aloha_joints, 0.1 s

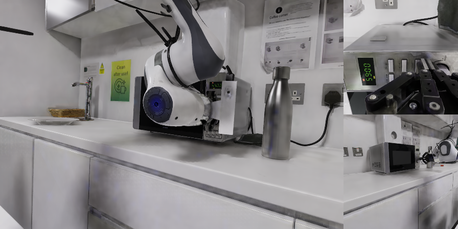R joints -25 5 -1 -141 145 121 110, 619 -183 119, 100 6 -4, -4 1 -100, 3. Camera -28 -469 131, 80 59 -4, 60 -80 5
[-0.432, 0.093, -0.017, -2.455, 2.528, 2.113, 1.915, 0.03]

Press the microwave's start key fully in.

[-0.451, -0.036, -0.043, -2.580, 2.480, 2.094, 1.925, 0.46]
